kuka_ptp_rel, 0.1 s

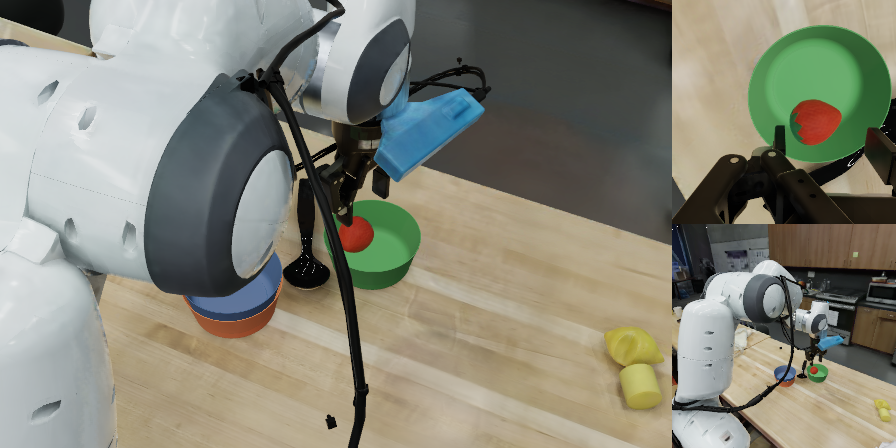R joints -7 15 0 -114 1 130 -69, 598 -69 92, 0 0 -100, -88 47 0, 61. Camera -141 -240 876, 65 18 -73, 27 -96 0

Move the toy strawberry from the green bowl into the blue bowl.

PTP_REL {A1 0.07, A2 0.67, A3 -0.01, A4 -0.13, A5 -0.20, A6 0.68, A7 0.05}
GRIP(61.3)
